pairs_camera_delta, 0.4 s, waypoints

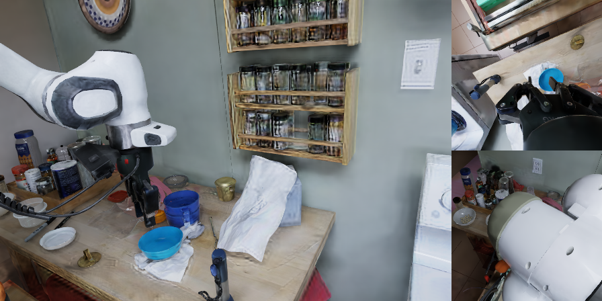R -176 146 680, 7 94 33, -59 -23 78, 50. Camera 521, -9 -93 -34

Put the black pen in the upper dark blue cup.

position x=-132 y=+3 z=+110 rotation rx=-0.6 ry=-16.5 rz=-7.2 grip=-1
